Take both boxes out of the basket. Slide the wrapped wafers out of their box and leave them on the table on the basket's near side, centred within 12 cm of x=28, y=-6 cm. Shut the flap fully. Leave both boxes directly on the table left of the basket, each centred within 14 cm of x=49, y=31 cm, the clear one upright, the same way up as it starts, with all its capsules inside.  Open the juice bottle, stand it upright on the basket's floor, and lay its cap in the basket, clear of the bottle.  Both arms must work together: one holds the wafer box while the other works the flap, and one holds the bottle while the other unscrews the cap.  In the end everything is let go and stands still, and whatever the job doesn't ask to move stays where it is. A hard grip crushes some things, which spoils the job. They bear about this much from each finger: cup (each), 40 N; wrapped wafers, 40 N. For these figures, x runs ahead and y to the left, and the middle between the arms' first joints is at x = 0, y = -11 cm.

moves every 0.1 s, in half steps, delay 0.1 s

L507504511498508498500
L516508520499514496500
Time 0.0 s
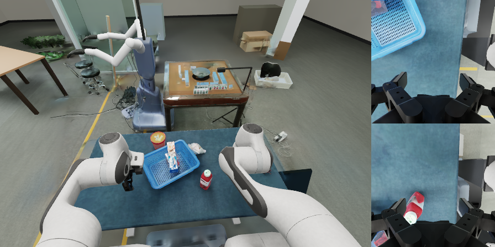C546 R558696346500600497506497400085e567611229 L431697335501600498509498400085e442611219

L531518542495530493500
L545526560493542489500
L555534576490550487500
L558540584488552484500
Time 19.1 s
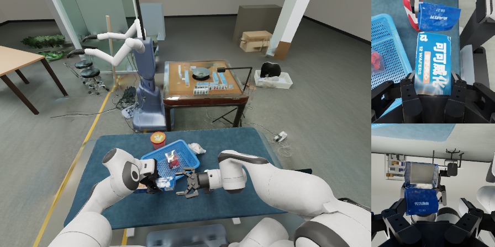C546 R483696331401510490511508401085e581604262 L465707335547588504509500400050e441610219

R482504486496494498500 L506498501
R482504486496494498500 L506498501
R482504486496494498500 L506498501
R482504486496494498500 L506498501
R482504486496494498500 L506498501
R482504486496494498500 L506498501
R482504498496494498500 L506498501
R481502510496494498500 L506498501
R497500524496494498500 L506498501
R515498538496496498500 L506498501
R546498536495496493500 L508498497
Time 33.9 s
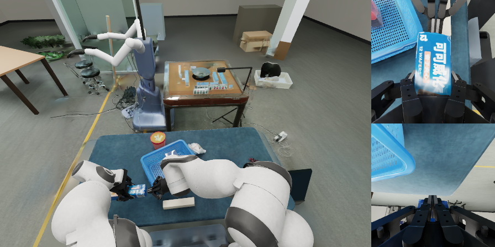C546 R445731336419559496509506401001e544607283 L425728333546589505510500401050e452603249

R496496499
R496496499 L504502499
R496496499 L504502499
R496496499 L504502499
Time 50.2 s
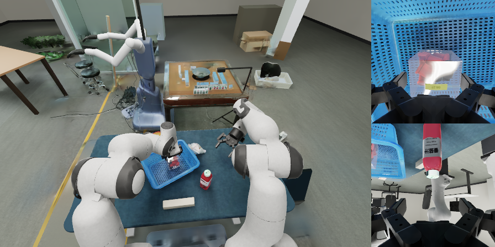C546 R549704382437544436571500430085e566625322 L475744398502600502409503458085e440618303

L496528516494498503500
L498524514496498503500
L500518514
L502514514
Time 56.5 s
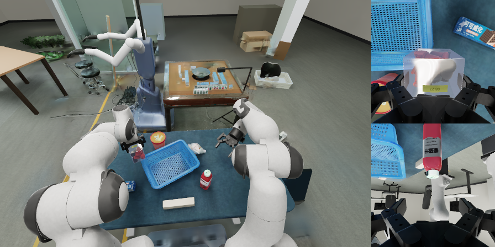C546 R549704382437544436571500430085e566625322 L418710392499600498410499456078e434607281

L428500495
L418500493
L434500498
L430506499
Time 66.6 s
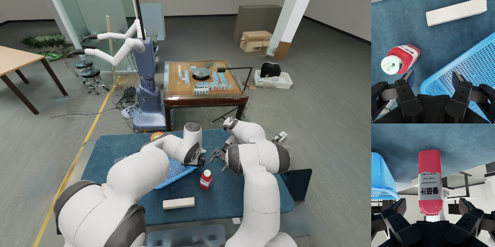C546 R543736375439544434572497431085e563633329 L507715365501600498401502514062e450604271

R493504491 L562506488503506504500
R493504491 L558506489501506504500
R495502491 L550506490501506504500
R495498493 L543506491501504504500
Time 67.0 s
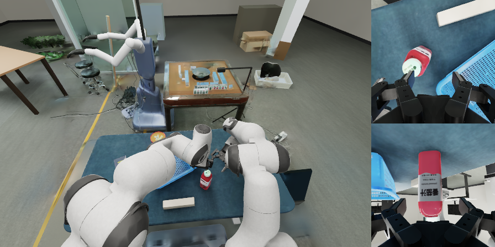C546 R543737375439544434573499431085e563633329 L519715363502600499402502520062e452606275

R498494498 L539506491501504506500
R498492500 L532504490501502506500
R500492502 L525502491501502506500
R500494502 L513502494501500506500
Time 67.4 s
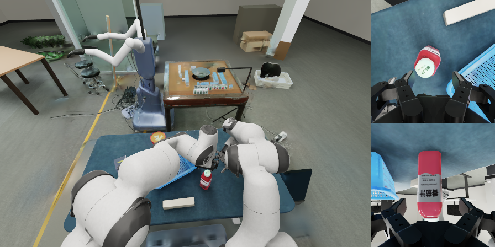C546 R543737374439544435573500431085e562632328 L526716362502600499403502524062e453607278

L511502493501498506500
L509502493501498506500
L511502491503500506500
L513502492503500506500
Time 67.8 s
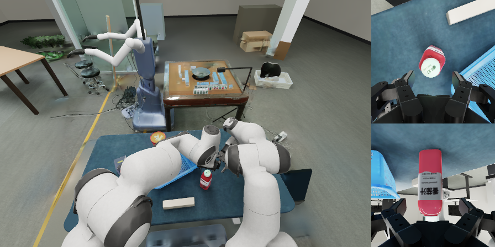C546 R543736374438545435572500431085e562632328 L528716362502600499403502525062e453607279

L511500491503500506500
L505500493501498506500
L501500494501498506500
L497502496501498506500
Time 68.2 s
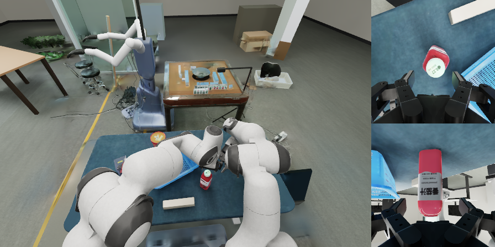C546 R543736374438545435572500431085e562632328 L530716361502600499403502526062e454607280

L495502495501498506500
L495502495503498506500
L495500495503498506500
L495500493
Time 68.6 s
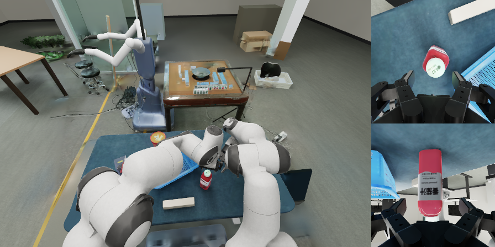C546 R543736374438545435572500431085e562632328 L530716361501600499403501526062e454608280

L497500496
L496500498
L496500499
L496500499
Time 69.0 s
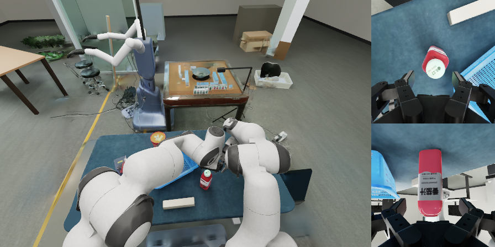C546 R543736374438545435572500431085e562632328 L530716360499600500403499525062e454608280

L496500499
L496500499
L496500499
L496500499
L496500499
L496500499
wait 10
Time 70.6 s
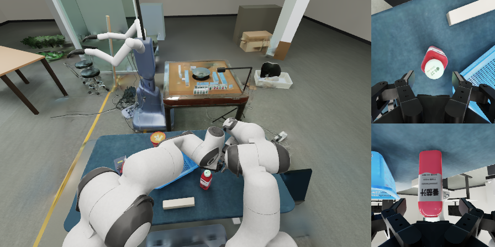C546 R543737374438545435572500431085e562632328 L530716360499600500403499525062e454607280

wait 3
R491504491 L502504500
R482510484 L502508500
R464522467500498500500 L500516502
R448534451500496500500 L499526504
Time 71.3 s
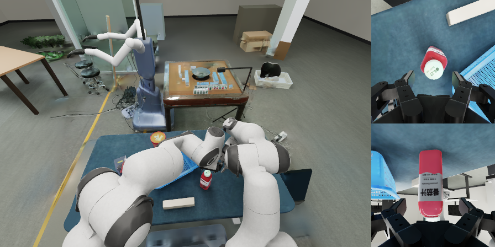C546 R542737374438544435572500431085e562632328 L530716360499600500403499525062e454607280

R441540442 L501534506
R443538442 L503536508
R458526450 L507534509
R469516458 L509534509
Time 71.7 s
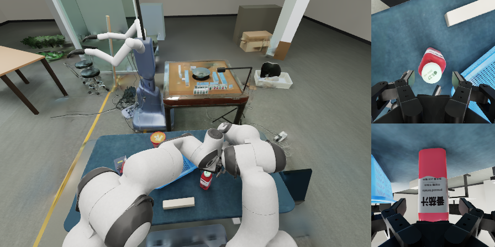C546 R534743368440543433574498433085e559632328 L528719360498600500403498526062e454607280

R479510463 L511532511
R480506465506500501500 L511530511
R485502472508500501500 L509526511
R485502474508498501500 L509524511
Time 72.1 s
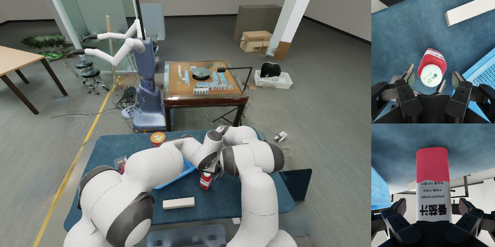C546 R531745364440543432574497433085e557632327 L528722359498600500404498526062e454608282

R485502474508498501500 L509526511
R485502474508498501500 L509526511
R485504474508500501500 L509528509
R487504474508500501500 L509528509
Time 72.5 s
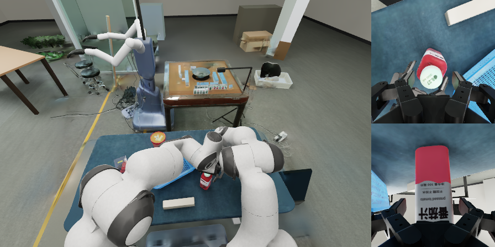C546 R529746362440543432574497433085e556631327 L528724360498600500404498527062e454608283

R489502476508500503500 L511526509
R491500479508500503500 L511522511
R494498483508498503500 L511518511
R496496485508498503500 L511514511
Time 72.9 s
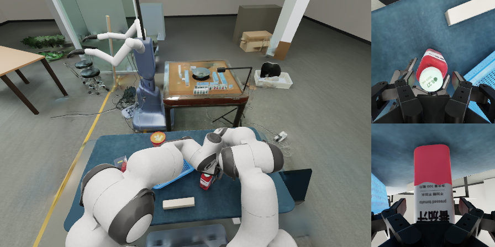C546 R528747361440543432574497433085e556631326 L528726360498600500404498527062e454609284

R496496485508498501500 L511514509
R498496486508498501500 L511512509
R498496486508498501500 L509512507
R498496488506498501500 L509508505
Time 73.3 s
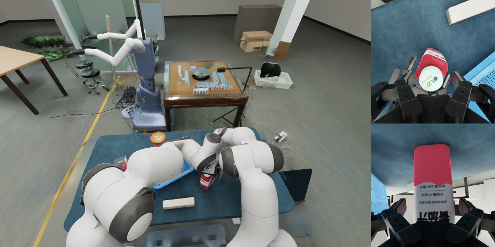C546 R527747360440543433574497433085e556630326 L528727360499600500403499526062e454609285

R499496490 L508504503
R501498494 L508498503
L505494505
L503494504
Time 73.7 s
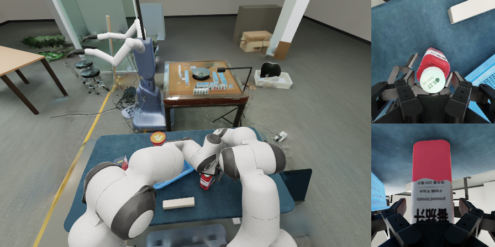C546 R527747359440545433574499433085e556628324 L529728360499600500403499525062e454610286

R504502502 L500496502
R504502502
R504502502
R504502502
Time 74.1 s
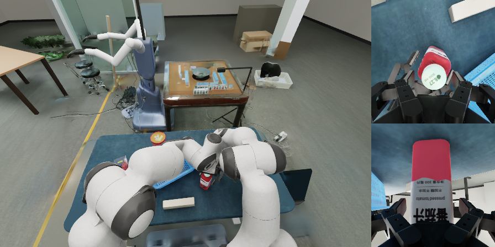C546 R527747359440545434574500433085e556628324 L530727361500600500403500525062e454610286

R504502502
R504502502
R504502502
R504502502
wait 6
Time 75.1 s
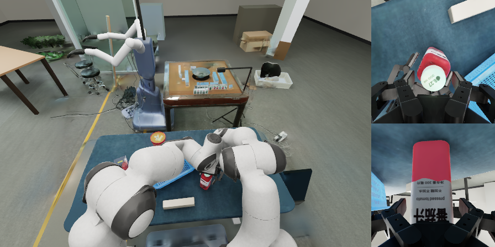C546 R527747359440545434574500433085e556628324 L529728361499600500403499525062e454610286

hold
hold
hold
hold
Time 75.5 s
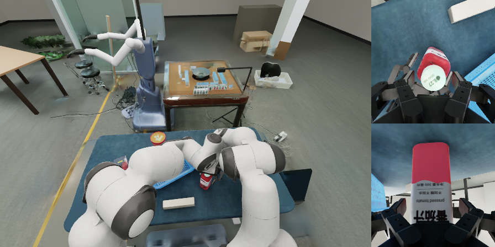C546 R527747359441545433574499433085e556628324 L529728361499600500403499525062e454610286

R498496498
R498496498500500502460 L500500500500500500460
R498496498500500502460 L500500500500500500460
R498496498500500502460 L500500500500500500460
R498498498500500502460 L500500500500500500460
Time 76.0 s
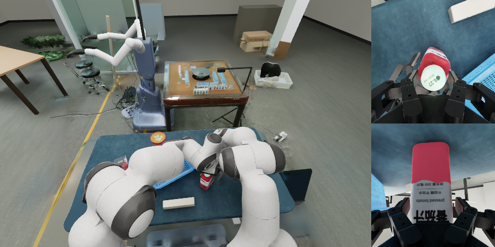C546 R527747359441545433574499433069e556628324 L529728361499600500403499525045e454610286

R498498500500500502460 L500500500500500500460
R500500498500500500460 L500500500500500500464
R500498498500502500460 L500500500500484500464
R500498498500502500460 L500500500500468500464
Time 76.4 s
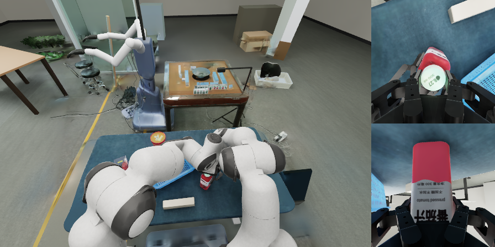C546 R527747359441545433574499433056e556628324 L530727361499600500403499525036e454610286

R500498498 L500500500500432500490
R500498498 L500500500500402500490
R500498500 L500498500500382500490
R498498500 L498498500500372498490
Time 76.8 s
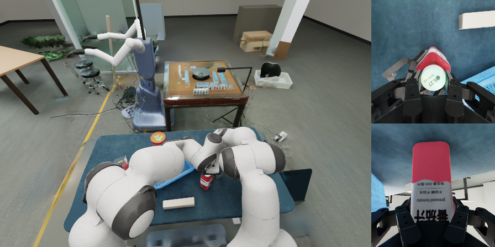C546 R527747359441545433574499433056e556629324 L530727361499600500400499492036e455610286

R498498500 L498498500500368498490
L498498500500366498490
L498498500500364498490
L498498500500364498490
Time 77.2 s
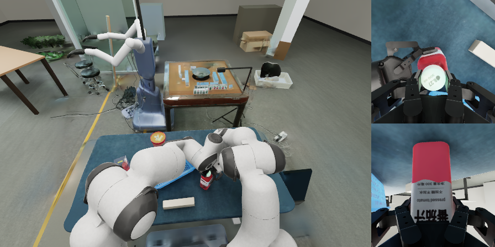C546 R527747359441545433574499433056e556629324 L529727361499600499425499433036e456610285

L498498500500364498490
L498496500500364498490
L498498500501364496490
L498502500501364496490
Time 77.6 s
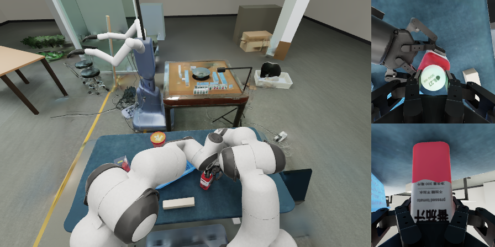C546 R527747359440545433574499433056e556629324 L529726361499600500484499401036e456610284

L498506500499386496490
L498508500498410498490
L498500500498444498490
L498500500498466498490
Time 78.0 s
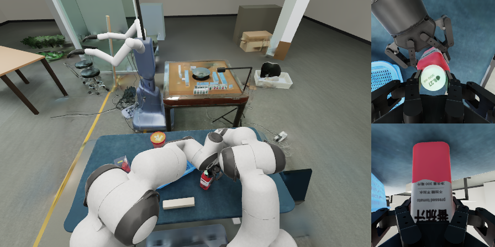C546 R527747359440545433574499433056e556628324 L529726361499600500536500407036e457609283

L498500500498482498490
L498500500498488498490
L498500500498492498490
L498500500498494498490
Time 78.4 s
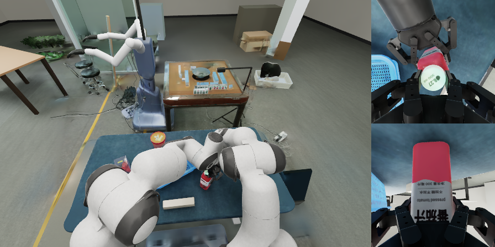C546 R527747359440545434574499433056e556628324 L529726361499600500544500410036e457609283

L498500500500494498490
hold
hold
hold
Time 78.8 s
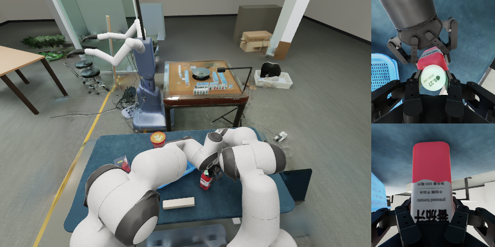C546 R527747359440545434574499432056e556628324 L529726361500600499546499411036e457609283

hold
L498490500501500496490
L498480500
L496468501501502494490
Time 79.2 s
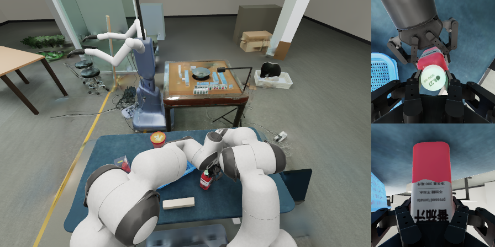C546 R527747359440545434574499432056e556628324 L529726361500600499547499412036e457609283

L496456501503504492490
L473444507503504494490
R500504498 L448436511503506494490
L426452523
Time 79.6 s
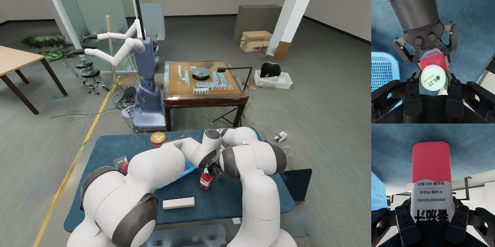C546 R527746359440545434574499432056e556628324 L528721362503600499549498413036e456608281

R503502504 L413474531500504500490
R503502506 L413492535
R503502506 L417506538498504502490
R503502506 L422512540496504501490
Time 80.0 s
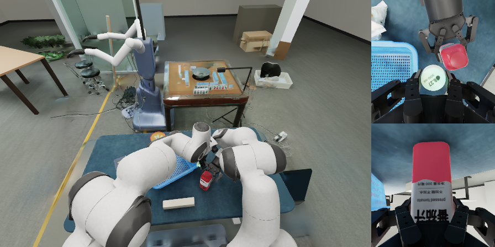C546 R527747358440544434574499433056e556628324 L516716369504600501550499413036e452606277

R503502506 L426516543
R503502506 L450514530496504501490
R503502506 L451516534
R503502504 L450518542496504501490
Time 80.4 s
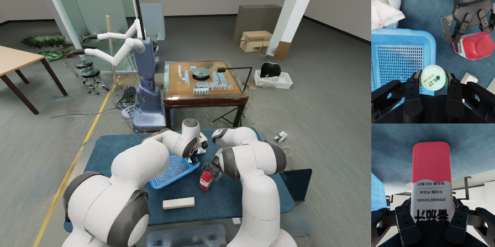C546 R527747359440545434574499433056e556628324 L504717376503600501551499414036e450607279

R504502502 L443518553
R504502501 L456516547
R504504501 L453518552498506502490
R502504500 L450522556498506502490
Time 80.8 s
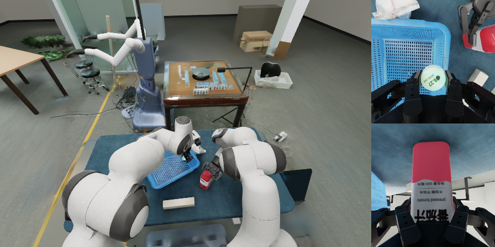C546 R527746359440545434574500432056e556628324 L496719381503600500553498415036e449607282

L443524565500504502490
L457520553
L459536553500506502490
L463550554500506502490
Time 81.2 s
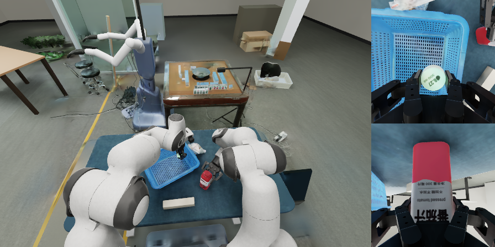C546 R527747359440545434574500432056e556628324 L487721388503600499554498416036e448609286

L463560556500508502490
L469578550500508502490
L478592544502508500490
L489590537502508500490
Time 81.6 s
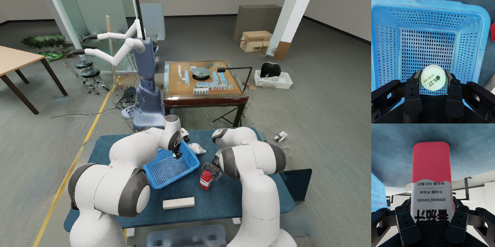C546 R527747359440545434574499432056e556628324 L480729393502600499555498417036e447612292

L501596526502508500490
L505598521502508500490
L508590517502508500490
L508592515502506500490
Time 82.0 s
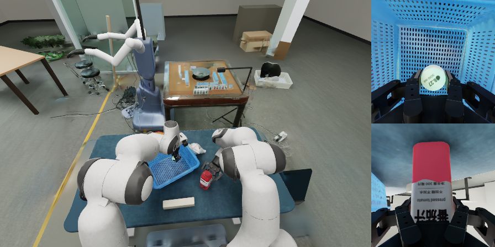C546 R527747359440545434574499432056e556628324 L478742395502600499555498416036e447616300

L510588513502506500490
L510582513
L513564512
L513554512
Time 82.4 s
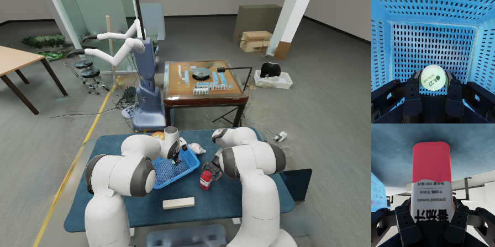C546 R527747359440545434574499432056e556628324 L478754395502600498554497416036e448621306

L514546514
L514540516
L514536516
L514532516
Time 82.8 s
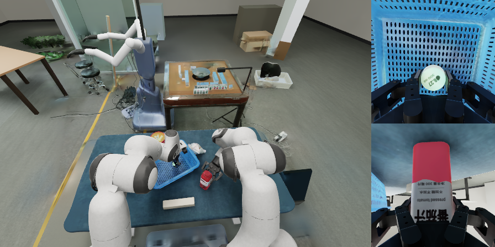C546 R527747359440545434574499432056e556628324 L478760394502600498553497416036e448624309

L514530516
L514528516
L514528514
L514526514
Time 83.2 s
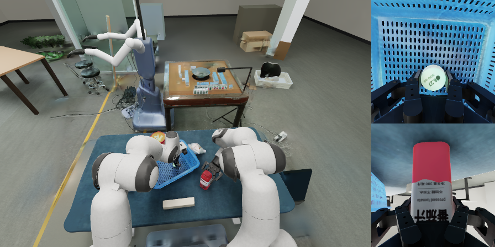C546 R527747359440545434574499432056e556628324 L478763395502600498553497415036e449625311

L512522514
L512516514
L512512516
L514508516
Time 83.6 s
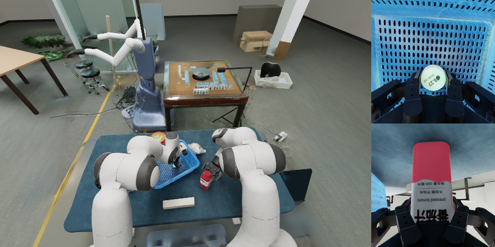C546 R527747359440545434574499432056e556628324 L478765395502600498553497416036e449626312

L514508514
L513508512
L509508507
L505506505
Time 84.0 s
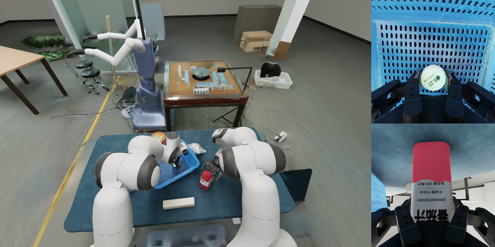C546 R527747359440545434574499433056e556628324 L479766396502600499552499415036e449627313

L504504501
L504504499
L502504498
L502504498
L502504498498500500524
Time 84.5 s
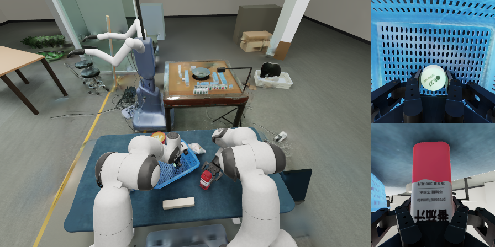C546 R527747359440545434574499433056e556628324 L479766397502600500552499415036e449627313

L502504498498500500524
L502504498498500500524
L502502498500500500517
L498486500500500500509
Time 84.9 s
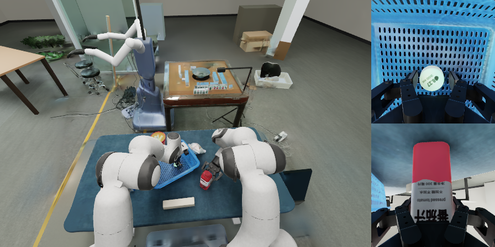C546 R527747359440545434574499433056e556628324 L480767396502600499552499415055e449628314

L496470499
R500486500 L492440499
R500474500 L491412495
R500472500 L487408488
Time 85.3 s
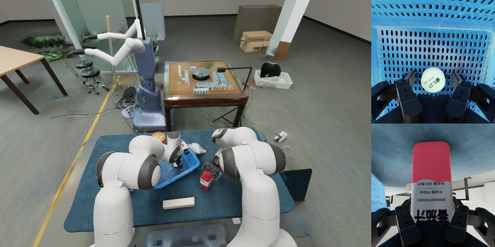C546 R527747359440545434574499433056e556628324 L481765398502600500552499415060e449627313

R500440500 L473380474
R500410500 L462362463
R500374500502504502490 L450344449
R500390500502506502490 L456376448
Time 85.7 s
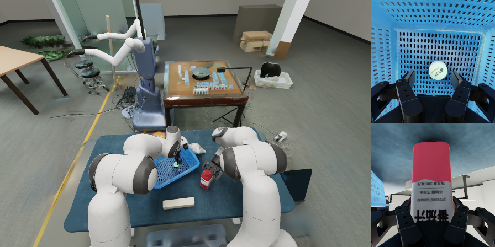C546 R527744359441544433575498433056e556627323 L479754400501600501553500415060e448623308

R502378498504508502490 L454374438
R501372492502510500490 L445378426494506497525
R502360486502510502490 L434372415494510497525
R477360491502512502490 L414376400496514498522
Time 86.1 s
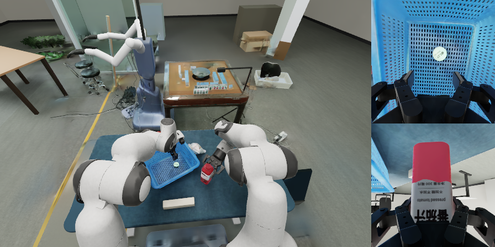C546 R527730361440544434573499432056e558621317 L473737397501600501553501415063e446615298

R475394491502510502490 L431408410496512498514
R454402496502512502490 L424420401496516498506
R429436501502512502490 L426440400496518498500
R406456508501514504490 L422448397496520498500
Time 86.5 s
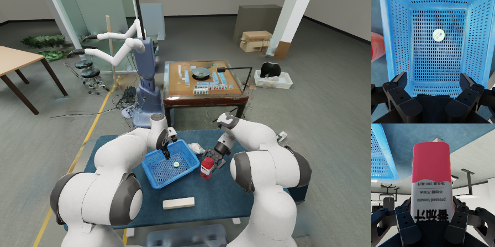C546 R525713362438545436571498430056e560615308 L461721390500600501548501412085e443607283

R391472514501514504490 L419452397497520496500
R414486513501512504490 L441464412497516496500
R417490518503514504490 L445464412499516496500
R416490525503516504490 L445464410499516496500
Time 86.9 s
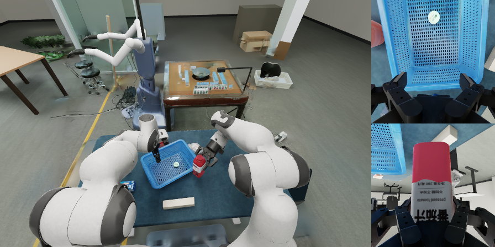C546 R513710363437545437570498428056e558614306 L450716382500600500541500409085e442604273

R407492532503518504490 L438462405499518496500
R424492527504514502490 L450468417499514494500
R420494530502514502490 L446466414499516494500
R413494535502514502490 L445464412497518494500
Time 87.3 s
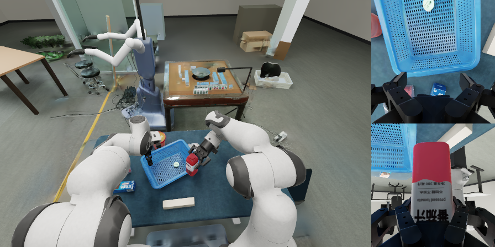C546 R503709365434545440567498426056e556614306 L441712375499600500535501406085e441603265

R402494542503516504490 L439462407497520494500
R421494536503514504490 L454470419499514494500
R419494536504514502490 L452470417499516494500
R415492537502514502490 L451470413499518494500
